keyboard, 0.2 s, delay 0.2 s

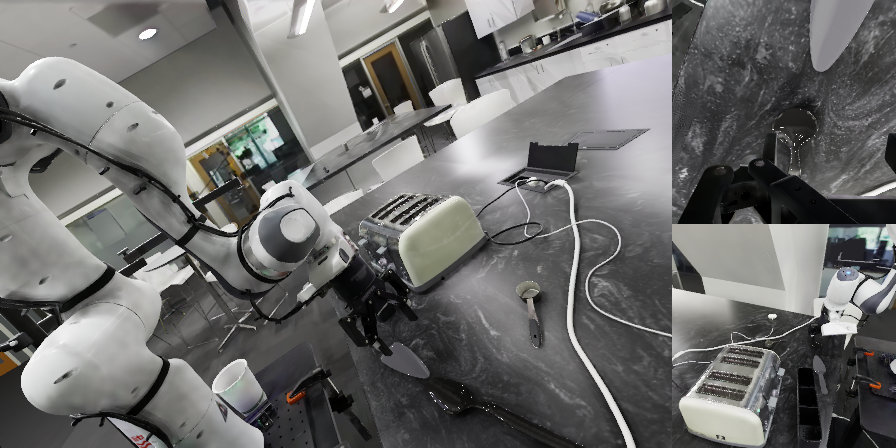R -84 399 484, 21 95 -23, 74 0 67, 80. Camera 512, -16 30 94, 88 48 0

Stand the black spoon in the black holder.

> d4 f4 s11
